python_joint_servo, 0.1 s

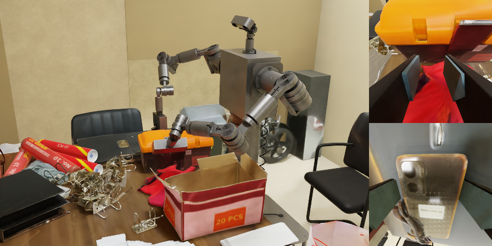R joints -25 46 148 102 55 -43 -103, 347 -371 56, 0 11 -99, -2 -99 -11, 82. L joints -140 -84 166 -66 -94 46 61, 435 19 154, -10 -78 -62, -99 12 0, 33. Camera 942 1680 934, -32 -88 -34, -94 34 0
right.servo_j([-0.442, 0.800, 2.579, 1.783, 0.965, -0.748, -1.789])
right.gripper.move(0.082)
left.servo_j([-2.437, -1.470, 2.893, -1.148, -1.636, 0.801, 1.056])
left.gripper.move(0.033)

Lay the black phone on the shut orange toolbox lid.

right.servo_j([-0.455, 0.856, 2.568, 1.779, 0.901, -0.830, -1.716])
